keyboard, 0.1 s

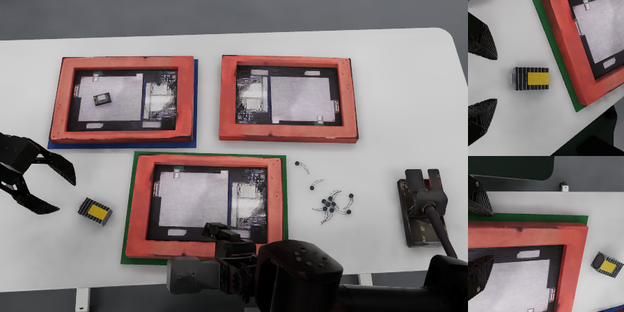R -42 835 152, -40 86 32, 2 -34 94, 54. L -326 818 258, 42 88 -20, -43 0 -90, 53. Camera 859, 2 92 39, 100 -2 0

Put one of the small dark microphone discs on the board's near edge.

R> d3 r13 w3 x1
